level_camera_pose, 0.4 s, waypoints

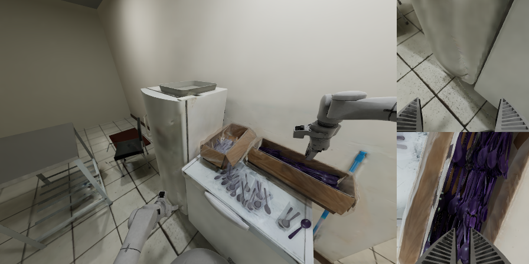R 615 430 458, 31 94 16, 48 -30 82, 20. L -200 840 387, 0 87 50, 100 0 0, 119. Base. Camera 663, 1 52 86, 100 -1 0
R654608364531594516548470582020 L450710347500587550600500500119 B500500500

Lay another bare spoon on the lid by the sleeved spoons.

R667630368517599504552488584021
